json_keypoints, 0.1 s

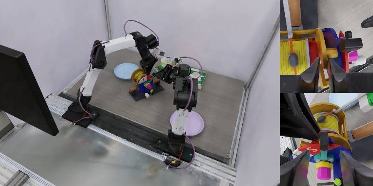R 329 -55 200, 40 90 -15, 60 -38 -70, 42. L 333 13 191, 18 -34 -92, -50 -84 21, 8. Camera -623 -412 1006, 65 33 -69, 45 -89 0
{"right": {"points": [280.7, -163.0, 218.1, 310.6, -42.8, 222.1, 347.7, -66.4, 178.8]}, "left": {"points": [311.0, 54.1, 301.6, 325.5, 1.8, 193.6, 339.5, 25.1, 187.8]}}

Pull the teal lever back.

{"right": {"points": [280.6, -163.0, 218.0, 311.2, -43.2, 221.1, 346.9, -66.0, 179.4]}, "left": {"points": [311.2, 55.7, 278.3, 320.7, 15.4, 165.3, 330.3, 32.5, 161.7]}}
